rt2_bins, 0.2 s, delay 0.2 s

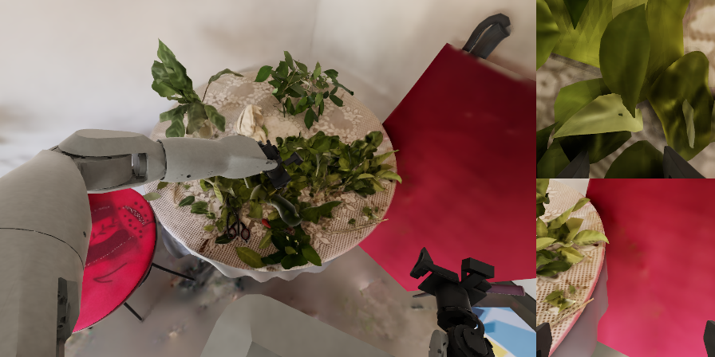R 447 -258 246, 94 -2 -34, -2 -100 1, 89. L 613 224 60, 25 -20 -95, -62 -78 0, 42. Base. Head 24 56. Camera 130 81 843, 51 21 -84, 40 -92 1

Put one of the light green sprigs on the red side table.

0 128 128 128 128 128 128 3 124 140 168 125 121 126 150 128 128 128 128 128
